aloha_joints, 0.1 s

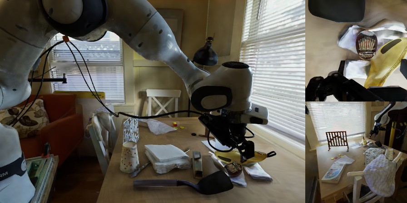R joints -22 40 7 -92 16 147 -17, 741 -179 115, 32 13 -94, 17 97 20, 87. Camera 250 -526 424, 39 89 -21, 92 -40 1
[-0.387, 0.703, 0.129, -1.609, 0.273, 2.569, -0.296, 0.99]

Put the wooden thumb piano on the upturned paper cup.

[-0.371, 0.706, 0.116, -1.593, 0.265, 2.551, -0.287, 1.00]
